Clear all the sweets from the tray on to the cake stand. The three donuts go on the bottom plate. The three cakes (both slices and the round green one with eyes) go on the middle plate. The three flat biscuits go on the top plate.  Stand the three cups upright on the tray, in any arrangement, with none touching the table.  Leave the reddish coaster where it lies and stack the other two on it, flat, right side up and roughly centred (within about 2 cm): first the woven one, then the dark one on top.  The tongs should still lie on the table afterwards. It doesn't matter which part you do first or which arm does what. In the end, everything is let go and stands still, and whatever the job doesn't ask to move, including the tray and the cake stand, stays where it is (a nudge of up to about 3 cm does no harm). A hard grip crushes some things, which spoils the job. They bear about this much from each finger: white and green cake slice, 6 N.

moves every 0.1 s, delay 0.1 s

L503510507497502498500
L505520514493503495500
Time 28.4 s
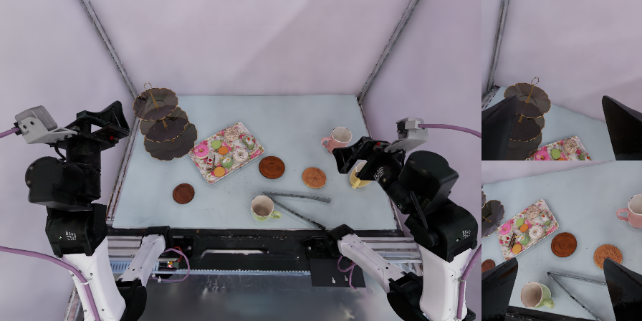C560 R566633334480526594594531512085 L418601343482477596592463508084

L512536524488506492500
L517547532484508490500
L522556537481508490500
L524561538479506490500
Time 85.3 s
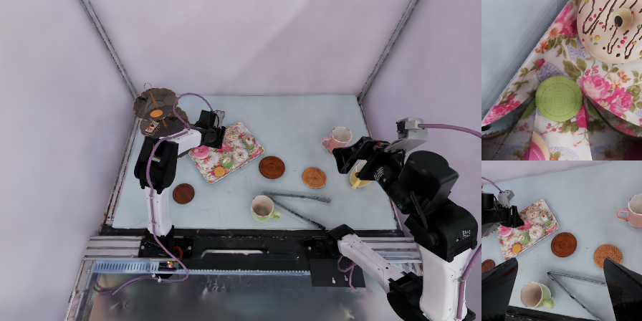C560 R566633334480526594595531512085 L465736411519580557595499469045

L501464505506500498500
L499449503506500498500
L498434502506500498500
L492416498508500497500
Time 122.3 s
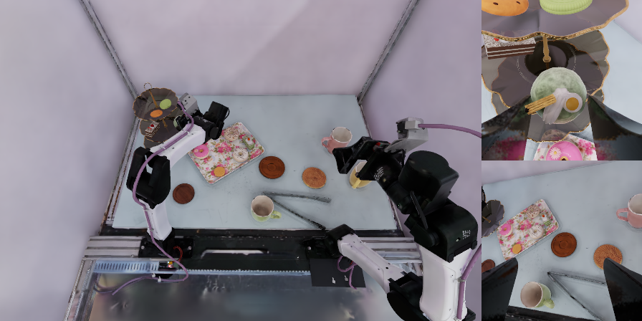C560 R566633334480526594595531512085 L433690406420521556558501582054

L485508515499503501500
L490510512500503500500
L496513507500503500500
L500519503499503500500
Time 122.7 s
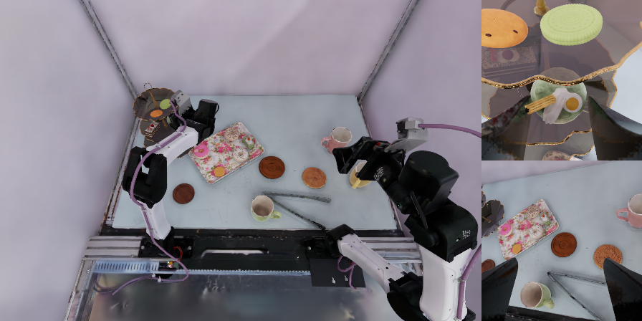C560 R566633334480526594595531512085 L427691410419519556557501582054

L501520501498503500500
L502519500498502500500
L501516500498502500514
L501515500497502500512
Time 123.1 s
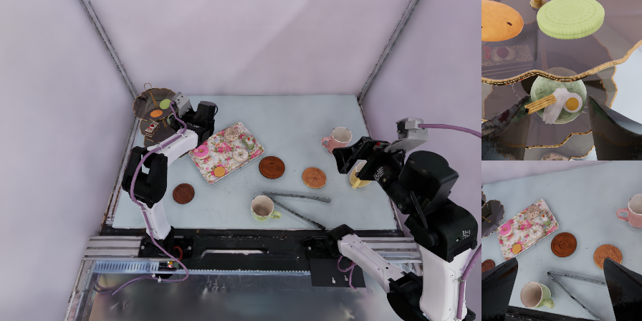C560 R566633334480526594595531512085 L427693411420519557558499581055

L501515499496502501510
L501515499496502501500
L501515498496501501500
L500515498495501501500
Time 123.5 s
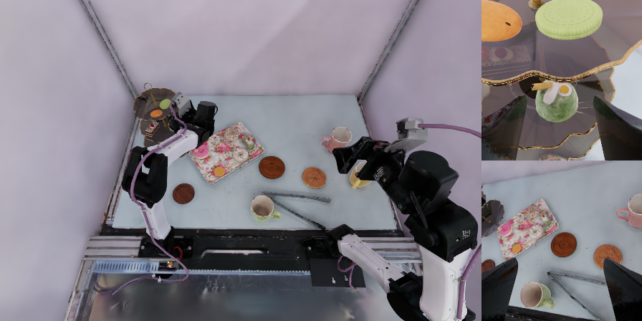C560 R566633334480526594595531512085 L427693411420518558558498581066

L501509501497501500500
L503502503499501499500
L509500499
L515499495
L522499489
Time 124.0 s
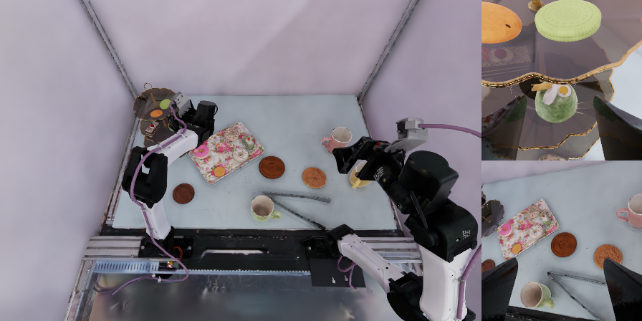C560 R566633334480526594595531512085 L427692411420518558558498581066

L527500484
L530499479
L528498475
L528503474497499502500
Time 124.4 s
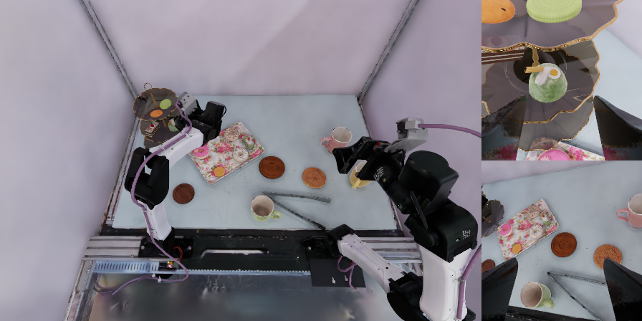C560 R566633334480526594595531512085 L436690408422520560560495580066

L530509472496500503500
L540522474495504502518
L548531475494507502518
L553537476493509501513
